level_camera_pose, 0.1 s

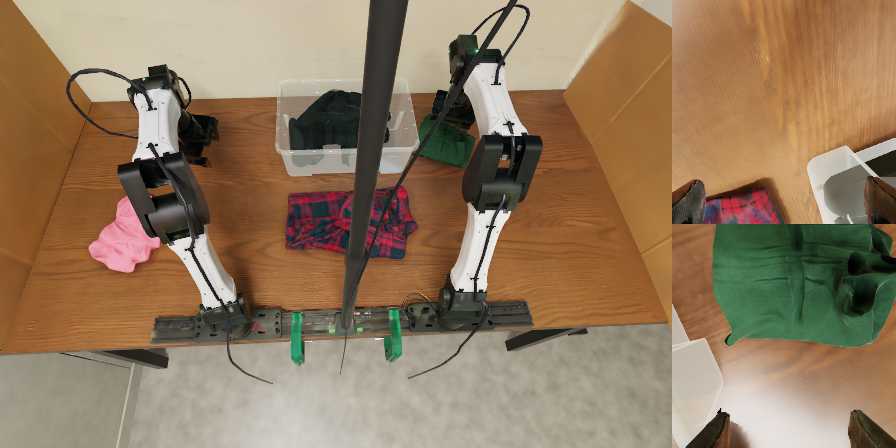R 298 710 667, 9 96 27, 95 0 -32, 52. L -304 718 576, 15 96 23, 18 -25 95, 71. Camera 893, 1 89 46, 100 -1 0
R574678417509596527595500468052 L424680394515596523518475595071

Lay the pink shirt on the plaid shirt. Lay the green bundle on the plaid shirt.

R580682422508597523594501466051 L418674391514595527524471592072
